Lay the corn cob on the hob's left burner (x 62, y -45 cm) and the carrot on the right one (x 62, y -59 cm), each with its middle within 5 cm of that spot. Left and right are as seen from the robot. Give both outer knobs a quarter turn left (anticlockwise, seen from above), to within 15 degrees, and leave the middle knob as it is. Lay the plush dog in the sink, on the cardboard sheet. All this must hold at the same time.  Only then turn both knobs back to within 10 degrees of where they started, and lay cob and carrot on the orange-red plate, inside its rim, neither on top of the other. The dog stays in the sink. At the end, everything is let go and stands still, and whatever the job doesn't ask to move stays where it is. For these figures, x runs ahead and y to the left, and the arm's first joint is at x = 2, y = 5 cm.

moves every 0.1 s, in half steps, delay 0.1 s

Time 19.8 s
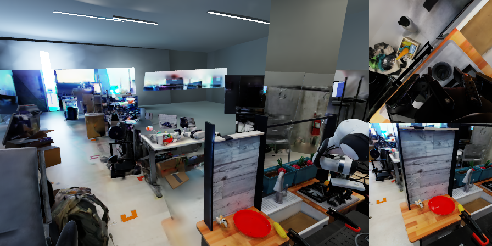C514 R725680477498600497407499538053e671550397

R506510510504506495460
R505510509504504495460
R501508506503504498461
R504508503501502497469
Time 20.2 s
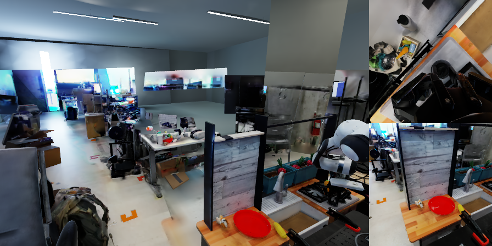C514 R725680479499600499408499539032e671551397

R504508503501500497469
R504508503501500497469
R504508503
R504508503
R504508503
R504508503
R504508503
R504508503
R504508503
R504508503
R504508503
R504508503
R504508503
R504508503
R504508503
R504508503
R504508503
R504508503
R504508503
R504508503
R504508503
R504508503502484499490
R504508503502470499490
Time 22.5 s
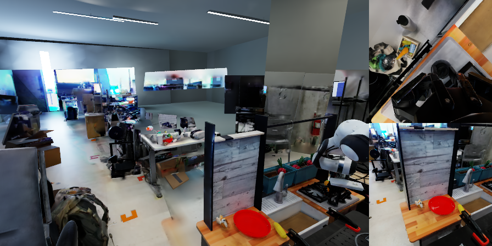C514 R725680479499600499408499540032e671551397

R504508503502450499490
R504508503503436498490
R504508503503422498490
R504508503503412498490
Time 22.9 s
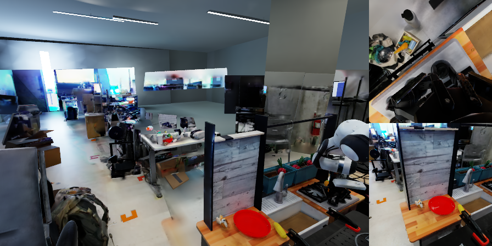C514 R725680479499600498402499520032e671551397

R502508503503404498490
R502508503504400500490
R502508503504398500490
R500508504504396500490
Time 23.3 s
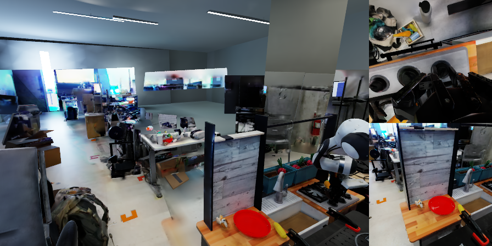C514 R725680479499600497403499474032e673550397

R500508504504398500490
R500508504505400502490
R497508504505406502490
R497508504505412502490
